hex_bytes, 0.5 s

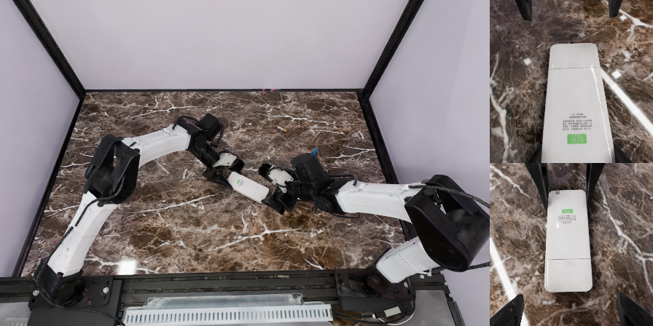R 98 782 382, -60 72 34, 49 0 87, 77. L -17 821 442, 69 63 -36, -48 2 -87, 54. Camera 838, 2 85 53, 100 -2 0

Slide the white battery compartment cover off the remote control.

8048017FC7FF8087FF2E67FC7ED7FE8008008009A1
